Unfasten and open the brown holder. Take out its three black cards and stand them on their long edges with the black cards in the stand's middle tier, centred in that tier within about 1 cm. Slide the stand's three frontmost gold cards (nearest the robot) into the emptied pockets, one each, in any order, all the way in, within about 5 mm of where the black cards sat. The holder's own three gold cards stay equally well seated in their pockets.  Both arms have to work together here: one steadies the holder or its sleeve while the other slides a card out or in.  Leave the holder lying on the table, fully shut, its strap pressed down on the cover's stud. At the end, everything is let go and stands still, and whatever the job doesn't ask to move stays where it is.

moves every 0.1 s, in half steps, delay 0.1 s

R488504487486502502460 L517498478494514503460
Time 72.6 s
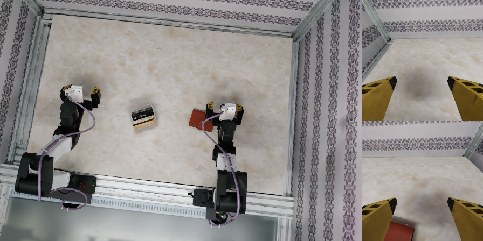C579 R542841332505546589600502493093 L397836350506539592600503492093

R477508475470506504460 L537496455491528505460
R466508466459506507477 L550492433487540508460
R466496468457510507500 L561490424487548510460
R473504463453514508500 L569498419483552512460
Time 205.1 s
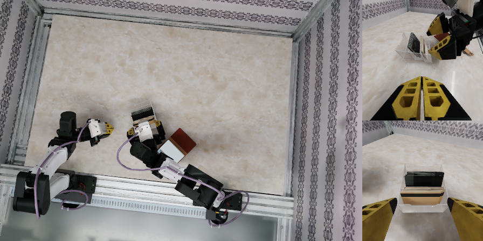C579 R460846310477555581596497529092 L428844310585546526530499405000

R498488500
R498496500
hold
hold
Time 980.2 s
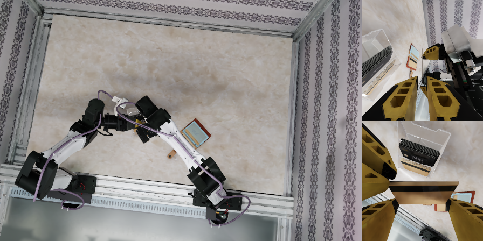C579 R472832304487599496583513554085 L458829311595532502531407480014

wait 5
R522504499
R542512501
R550512494498512498500
R544506497496524498500
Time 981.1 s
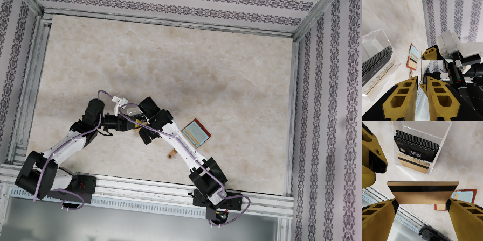C579 R476834302488599495584513553085 L458829311595532502531407480014

R531504492494534497500
R527506489492544497500
R529508486489550495500 L499498492513506507500
R533508486487554495500 L498496484526512511500
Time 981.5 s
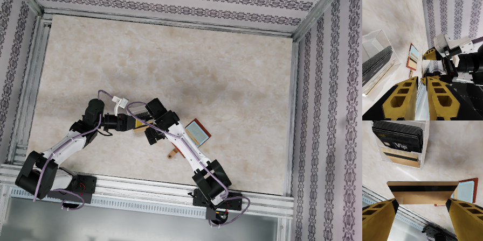C579 R481835301489599493591513540085 L458829311595532501531407479014

R533506486487556495500 L497492478536518516500
R534508484487556493500 L499482478542520517500
R532508482487556493500 L498480480546520517500
R532508482485556494500 L495486478547520519500
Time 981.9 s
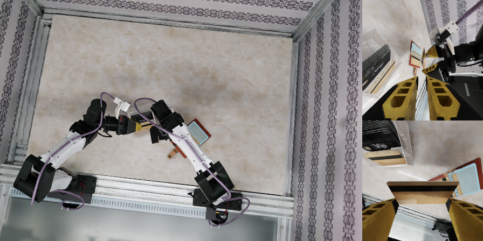C579 R486837299489599490598512516085 L458828308593537498534414463014

R534508480485556494500 L499496476545518521500
R534508480483556494500 L503500475547518521500
R535508476483556494500 L511508474547516521500
R533508476483556492500 L517512478549514518500
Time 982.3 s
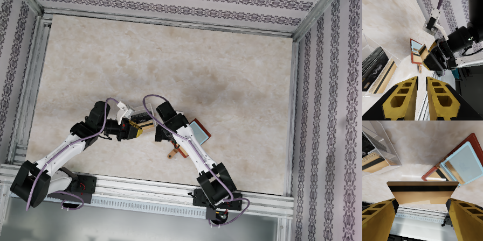C579 R490839296489598486599510490085 L459828304589546497535427441014

R535510474483556492500 L522516479551512518500
R535508474483556492500 L522518481551510518500
R535510474481556492500 L518520484553510518500
R535508476481556492500 L518522486552508516500
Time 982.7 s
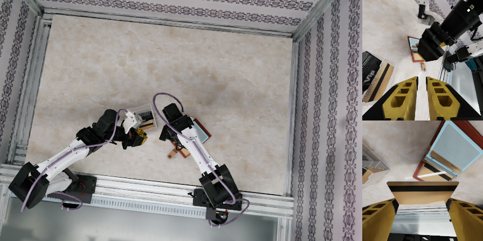C579 R495841294487598482593506464085 L464831298584554498533446423014

R533512476481556492500 L517524488552508516500
R531516476479554492500 L519522490554508514500
R519534490480554500500 L521518491554508512500
R505552505481552506500 L521518493554508512500
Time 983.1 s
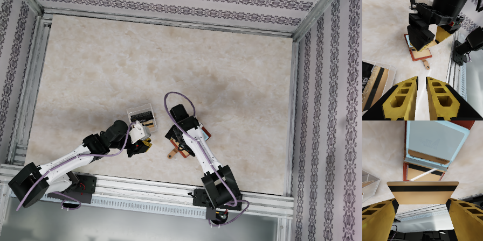C579 R499843291484596478581500441085 L468834293579561504529467410014

R499544508485538506500 L524520495554508512500
R495530507488522503500 L526524497554506514500
R496518500490512499500 L527536505539500509500
R501514494490508497500 L524544513525496507500
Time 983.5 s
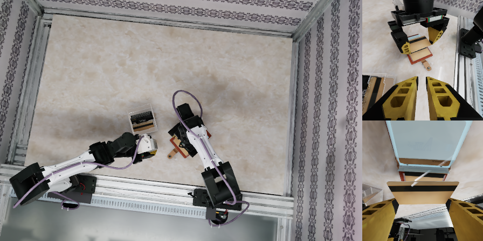C579 R500847293476595478570501429085 L473836288577563511521491403014

R503514492489506495500 L521540522514492502500
R505514491489504495500 L521530520510492499500
R505512491492504497500 L520520514508494497500
R503506494494502497500 L517514510505494495500
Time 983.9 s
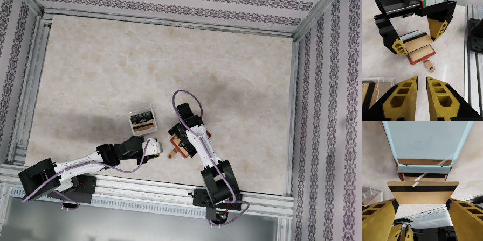C579 R499849293476594477568499427085 L476843289574565515521498402014

R503502496 L515514510505494495500
R503502496 L515514508503494496500
R503500496 L515516508504494498500
R504498498 L513516507502494498500
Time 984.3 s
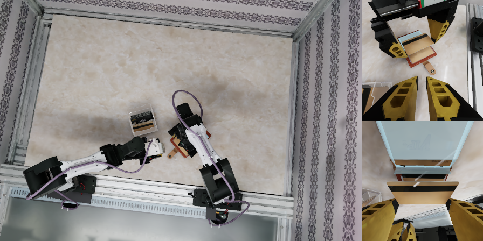C579 R499849293477594476568498426085 L479845289575565515521499402014

R504498498 L509510509502494498500
R504498498 L507504509502494496500
R502498496 L507500509502494496500
R502498498 L505500509502494496500
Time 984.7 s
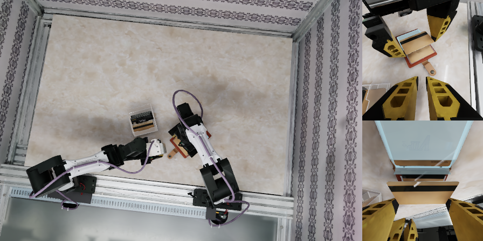C579 R500849293477594475568497426085 L480846289575565515520500402014

L503502508502494498500
L503502508502494498500
L501504506502494500500
L500504504
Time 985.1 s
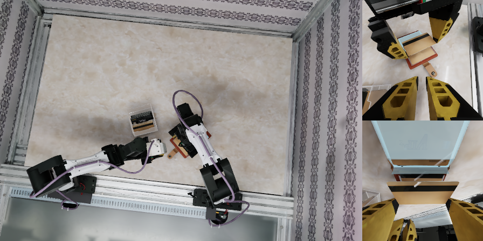C579 R500849292477594474567496426085 L480846289575564517521501402014

hold
hold
hold
L498504498
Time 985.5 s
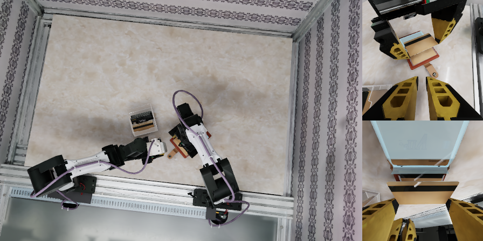C579 R500849292477594474567496426085 L480846290575563519523501403014

L498504498
hold
hold
hold
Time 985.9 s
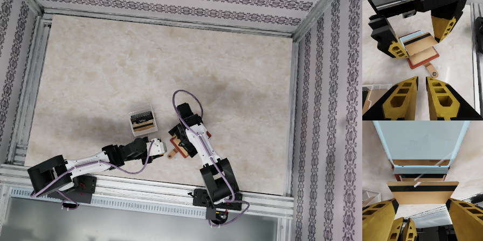C579 R500849293477594475567497426085 L480846290575564519523501403014

hold
R502508502 L513514507498486502495
R505516505 L526526513497472506495
R505516505 L524522513497474506495
R505520507500498502500 L533506524498470502495
R505520507 L536490534502468498495
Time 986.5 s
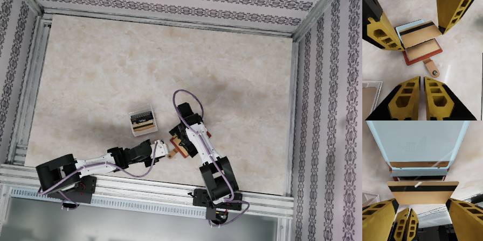C579 R500850293478594473567495426085 L481853289569569523531500405003

R503522510 L538496532502466500500
R501518508504498503500 L527498523500474500500
R501522510505498505500 L519500522500480500500
R501524508505498505500 L515498522500486500506
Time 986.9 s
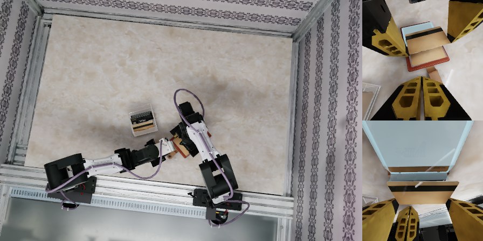C579 R501852293478593472567494426085 L485855291565569531543500410000

R503528508502498504500 L519500520502490500500
R500526502 L518494516502494500500
R498520500 L520494514
R498514500504498503500 L522492513
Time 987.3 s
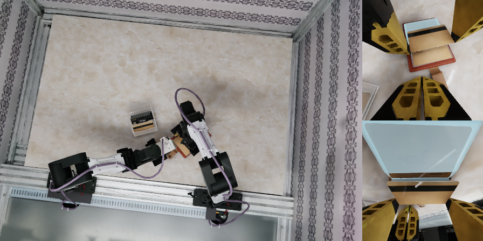C579 R502854294477593473567495426085 L485857292563570533546501411000

R498514498 L522496515
R498514498 L522492513503496496500
R498512498 L522484513503496494500
R498506500 L520480514503496494500
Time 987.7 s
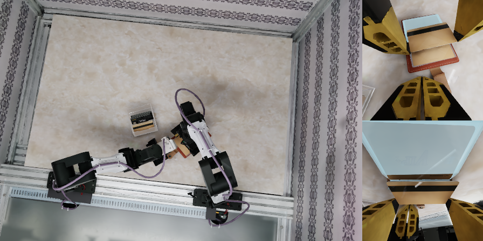C579 R502855294477593473567495426085 L486859293562571533546501411000

R496502502 L520480512503498494500
R496500502 L520480512503498494500
R498498502 L520480512503498494500
L515484510
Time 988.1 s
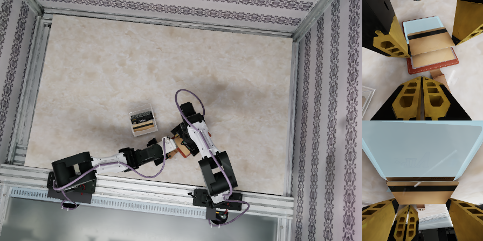C579 R502856294477594474568496427085 L487859293562570534547501412000

R498496498 L509490507
R500496498 L502498504
hold
hold
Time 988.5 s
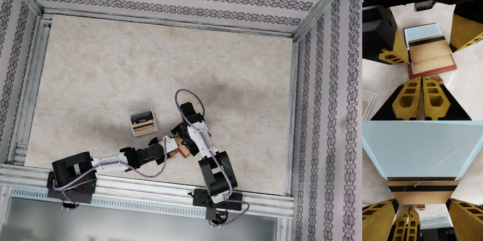C579 R502856294476594474568497427085 L488857294564569535547501412000

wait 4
L505498505502500496500
L511498509503500494500
L509498507503500494500
L508500503503500496500
L506500503503500496500
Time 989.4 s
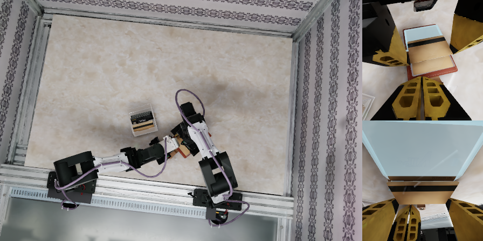C579 R502856294476594474568497427085 L490857294565567535547501412000

L504504503
L502508502
L500510500
L500510500
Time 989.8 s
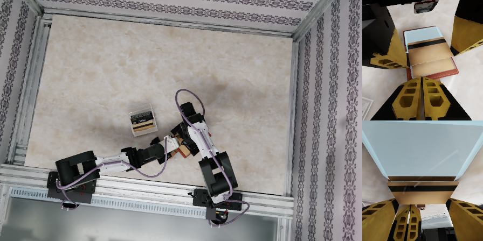C579 R502856294476594474568497427085 L490858295566566536548501412000

L498512500
L496516498
L494514497
L494514497
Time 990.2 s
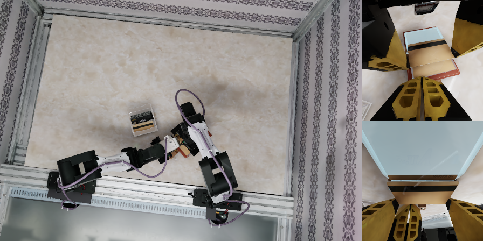C579 R502856294476594474568497427085 L491858295567565537548501412000

L491514495
L491514495
L491514495
L489514495
L489514495
L489514495
L489514495
L489514495
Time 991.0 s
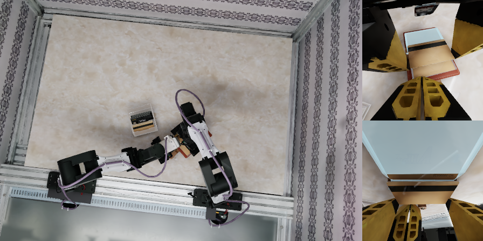C579 R502855294476594474568497427085 L492858295567564537548501412000

L489514495
L492512497
L494508497
L496508497
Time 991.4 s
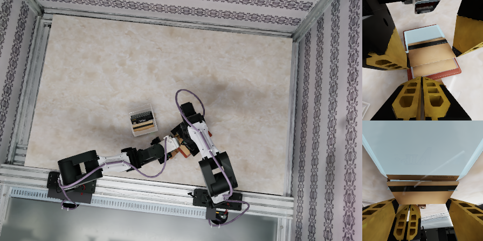C579 R502855294476594474568497427085 L491859295567564537548501412000

L496508497
L494508497
L494506497
L494508497
L496506497
L494506497
L494506499
L494506499
L494506499
L496506497
L496506498
L494508499
L494512499
L494514497
L492516497
L492516497
L492516499
L494514499
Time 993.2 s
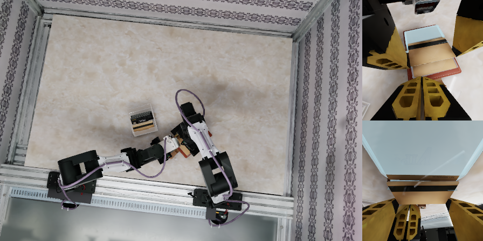C579 R502855294476594474568497427085 L491859295567564537548501412000

L494516497
L494516497
L494516497
L494516499
L494514499
R500502502498498498500 L496512498
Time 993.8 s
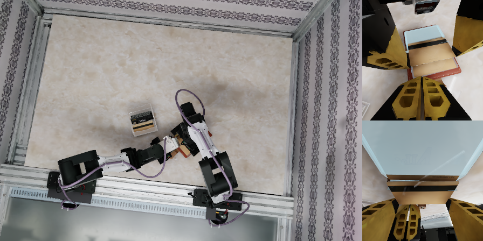C579 R502855294476594474568497427085 L491859295568564537548501412000

R502504502497498494500 L496512498
R504506503497496492500 L496512498
R505508507497496488500 L496512498
R503508510497496490500 L496512498
R503508512499496492500 L496512498
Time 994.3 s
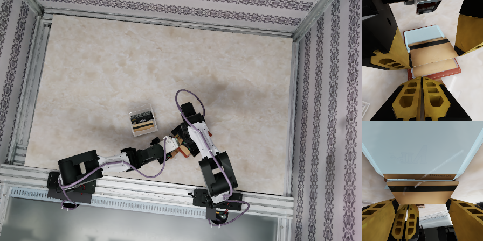C579 R502855294477593473568495427085 L491859295568564537548501412000

R505510509499498492500 L496512498
R503510508499498492500 L496512498
R503510508499498492500 L496512498
R503508508499498494500 L496512498
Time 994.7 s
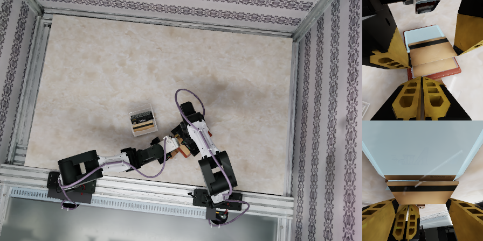C579 R502856294478593472568494427085 L491859295568564537548501412000

R501504506 L496512498
R501502506 L496512498
R500502504 L496512498
L496512498
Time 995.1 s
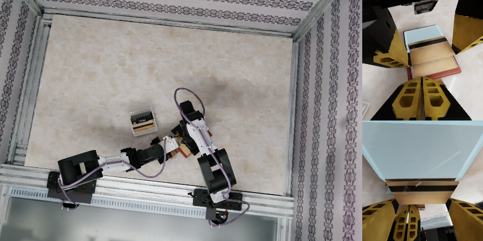C579 R503856295480594471568492427085 L491859295568564537548501412000

L496512498
L496512498
L496512497
L496512497
R496502502 L496512498
R496504502 L496512498
R496504502 L496512498
R496504502 L496512498
R496504502 L496512498
R496504502 L496512498
R496504502 L496512498
R496504502 L496512498
R496504502 L496512498
R496504502 L496512498
R496504502 L496512498
R496502502 L496512498
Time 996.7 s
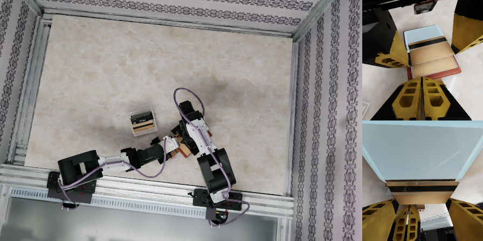C579 R503856295481594471568491428085 L491859295568563537548501412000

R494502501 L496512498
R494500501 L496512498
L496512498
L496512498
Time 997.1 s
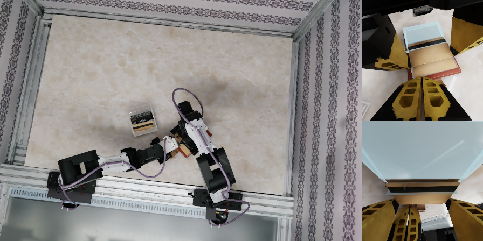C579 R502857295482594471569492428085 L491859295568563537548501412000

L496512498
L496512498
L496512498
L496512498
L496512498
L496512498
R500498498 L496512498
R497496494 L496512498
R495496493 L496512498
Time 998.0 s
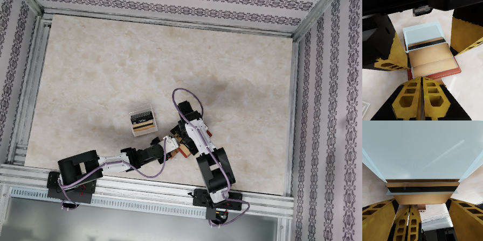C579 R502857295481594471569492428085 L491859295568563537548501412000

R495496491500502504500 L496512498
R495496491 L496512498
R497496490 L496512498
R497496490 L496512498
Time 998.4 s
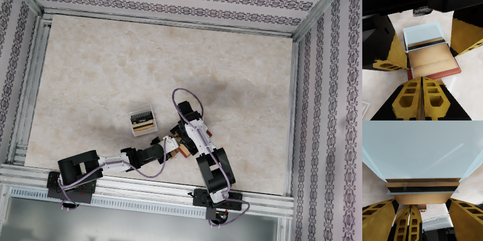C579 R502857295481594472568492427085 L491859295568563537548501412000

R499496490 L496512498
R499496490 L496512497
R499496492 L496512498
R499496492 L496512498
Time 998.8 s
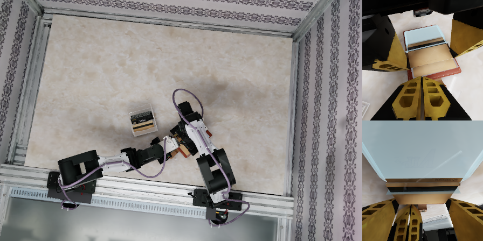C579 R501857295480594473568493427085 L491859295568563537548501412000

R501494494 L496512498
R501494494 L496512498
R502496496 L496512498
R502496496 L496512498
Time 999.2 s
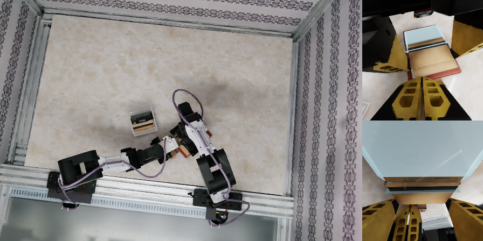C579 R501857294479594472568493427085 L491859295568563537548501412000

R502496496 L496512498
R502496496 L496512498
R502498496 L496512498
R503498496 L496512498
R503498496 L496512498
L496512498
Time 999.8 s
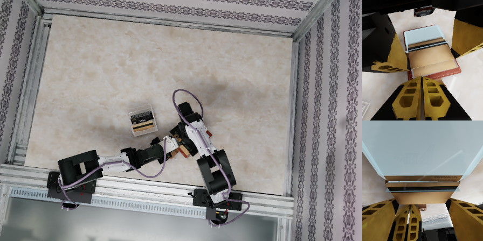C579 R501857294479594472568493427085 L491859295568563537548501412000

L496512498
L496512498
L496512498
L496512498
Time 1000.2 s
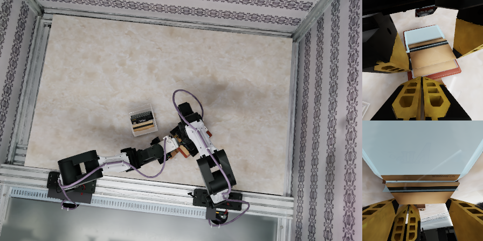C579 R501856293480594472568493427085 L491859295568563537548501412000

L496512498
R498502504 L496512498
R498504504500500498500 L496512498
R498502504 L496512498
R498502504 L496512498
R498504504 L496512498
R498504504 L496512498
R498504504 L496512497
R498502504 L496512498
R498502504 L496512498
R498502504 L496512498
R500504504 L496512498
R500504504 L496512498
R502504502 L496512498
R502504502 L496512497
R502504500 L496512498
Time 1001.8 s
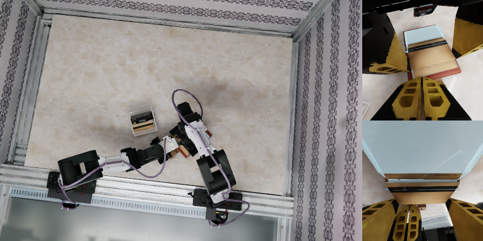C579 R501856294480594472568493427085 L491859295568563537548501412000

L496512498
L496512498
L496512498
L496512498
R502500502498500502500 L496512498
R504500503 L496512498
R504500503 L496512498
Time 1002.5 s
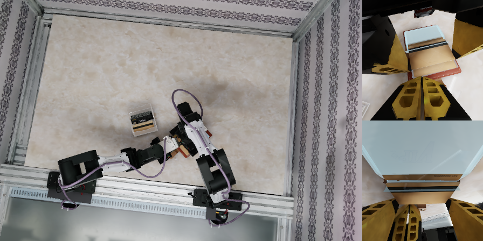C579 R501857294480594471568492427085 L491859295568563537548501412000

R504500502 L496512498
R504500500 L496512498
R504500500 L496512498
R504500500 L496512498
R504500500 L496512498
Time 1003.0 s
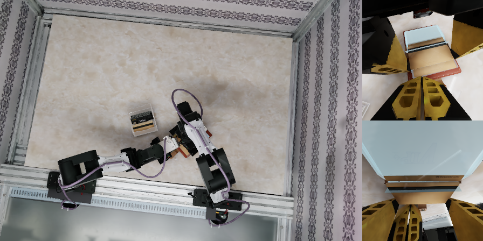C579 R501857294480594471568492427085 L491859295568563537548501412000

L496512498
L496512498
L496512498
L496512498
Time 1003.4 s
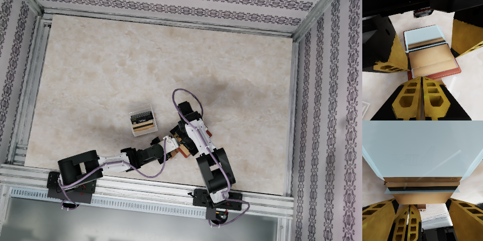C579 R501857294480593471569492428085 L491859295568563537548501412000

R500500500 L496512498
R502500502 L496512498
R504500503 L496512498
R505500505 L496512498
R502500504 L496512498
L496512498
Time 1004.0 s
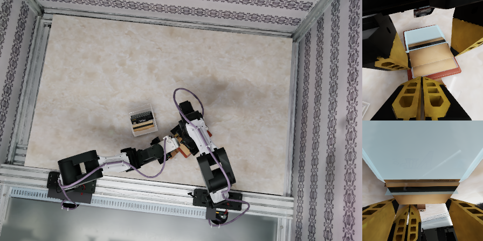C579 R502857295480593471569492428085 L491859295568563537548501412000

L496512498
L496512498
L496512498
L496512498
L496512498
L496512498
R502498502 L496512498
R502496502 L496512498
R502496502 L496512498
L496512498
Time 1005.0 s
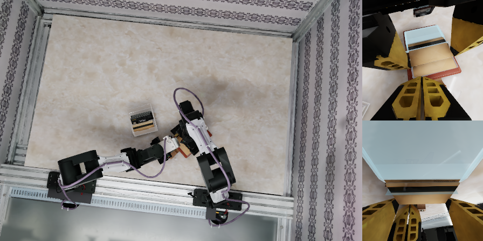C579 R502857295480593470569492428085 L491859295568563537548501412000

L496512498
L496512497
L496512498
L496512498
L496512498
L496512497
L496512498
R502500502 L496512498
L496512498
R502502502 L496512498
R502502502500500500500 L496512498
L496512498
L496512498
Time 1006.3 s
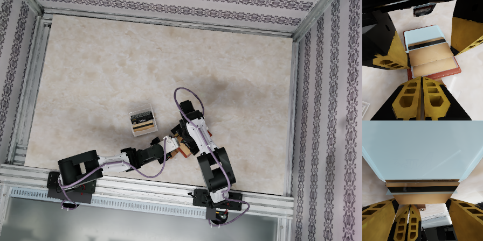C579 R502857295479593470569492428085 L491859295568563537548501412000

L496512498
L496512498
L496512498
L496512498
L496512498
L496512498
L496512498
R502502502500500498500 L496512498
L496512498
R502500502498500498500 L496512498
L496512498
L496512498
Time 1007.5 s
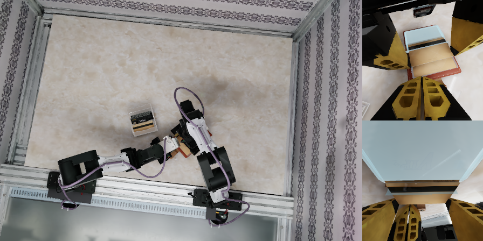C579 R502857295479593469569492428085 L491859295568563537548501412000

L496512498
L496512498
L496512498
L496512498
L496512498
L496512498
L496512498
L496512498
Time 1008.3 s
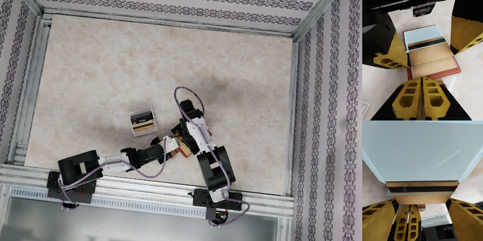C579 R503857295480593469569491428085 L491859295568563537548501412000

R494502497 L496512498
R494502497 L496512498
R494502497 L496512498
R494502497 L496512498
R494502497 L496512498
R496502498 L496512498
L496512498
L496512498
R500502500 L496512498
R500500504 L496512498
R503500506 L496512498
R503500506 L496512498
R505500507 L496512498
R505500509 L496512498
